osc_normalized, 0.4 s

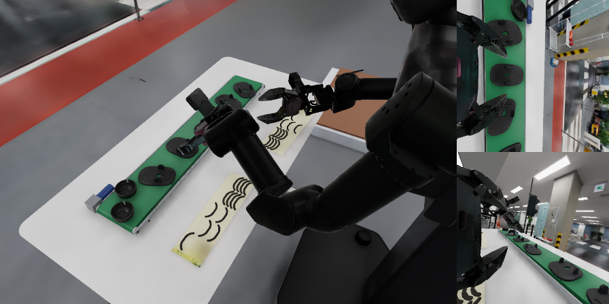R 436 -141 138, 76 64 -7, 7 -20 -98, 96. L 600 43 77, 74 -7 -67, -6 -100 4, 96. Camera 113 645 799, 33 -62 -72, -88 -47 0

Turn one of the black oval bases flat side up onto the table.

[0.032, 0.051, -0.012, 0.273, 0.109, 0.125, -1.00, 0.036, -0.009, -0.041, 0.047, 0.131, -0.025, -1.00]
